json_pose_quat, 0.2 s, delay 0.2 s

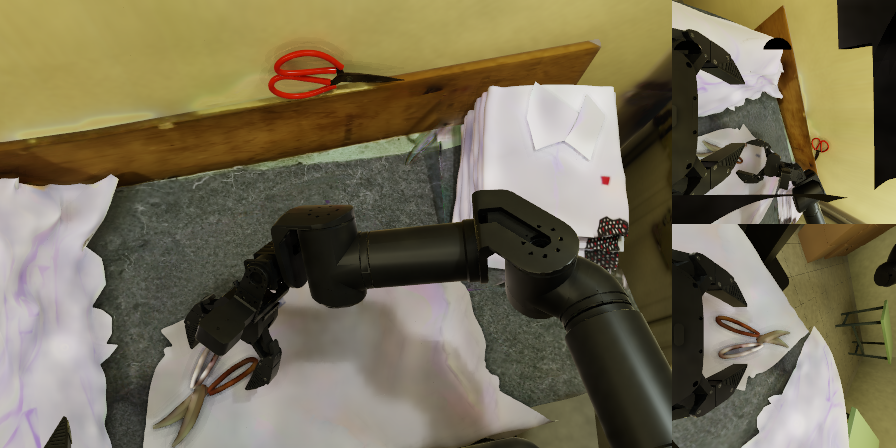R 282 235 42, -44 46 -77, 72 69 0, 107. L 268 436 251, 75 -34 -57, -42 -91 0, 108. Camera 173 67 1015, 31 -6 -95, -20 -98 0
{"right": {"position": [0.282, 0.235, 0.042], "rotation": [0.313, -0.369, -0.864, -0.135], "gripper": 0.107}, "left": {"position": [0.268, 0.436, 0.251], "rotation": [0.099, 0.865, -0.188, 0.454], "gripper": 0.108}}

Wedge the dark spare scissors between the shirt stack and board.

{"right": {"position": [0.286, 0.234, 0.032], "rotation": [0.316, -0.370, -0.863, -0.134], "gripper": 0.106}}
